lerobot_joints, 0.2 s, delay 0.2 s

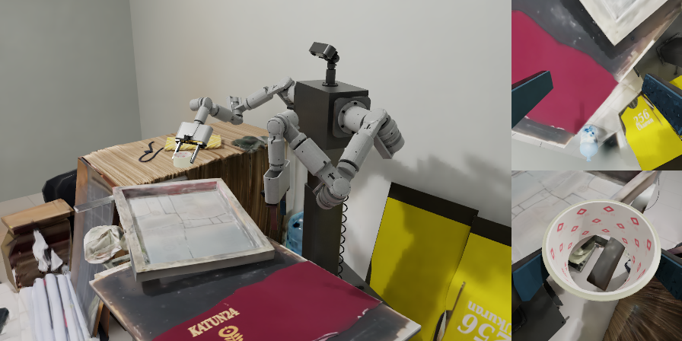R joints -42 51 61 -91 70 72 -20, 590 -257 200, 51 53 -67, 74 -67 3, 85. L joints -141 -65 123 -106 -62 132 -14, 410 436 191, -6 -1 -100, -63 -78 5, 94. Camera 944 1677 853, -32 -88 -34, -94 34 0
{"right_j1.pos": -41.6, "right_j2.pos": 51.3, "right_j3.pos": 61.1, "right_j4.pos": -91.5, "right_j5.pos": 70.4, "right_j6.pos": 72.2, "right_j7.pos": -20.5, "right_grip.pos": 90, "left_j1.pos": -140.7, "left_j2.pos": -64.7, "left_j3.pos": 123.0, "left_j4.pos": -106.4, "left_j5.pos": -62.1, "left_j6.pos": 131.6, "left_j7.pos": -14.4, "left_grip.pos": 100}

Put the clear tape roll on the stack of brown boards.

{"right_j1.pos": -49.9, "right_j2.pos": 37.7, "right_j3.pos": 71.2, "right_j4.pos": -86.9, "right_j5.pos": 86.6, "right_j6.pos": 73.9, "right_j7.pos": -36.6, "right_grip.pos": 60, "left_j1.pos": -140.7, "left_j2.pos": -64.7, "left_j3.pos": 123.0, "left_j4.pos": -106.4, "left_j5.pos": -62.1, "left_j6.pos": 131.6, "left_j7.pos": -14.4, "left_grip.pos": 100}
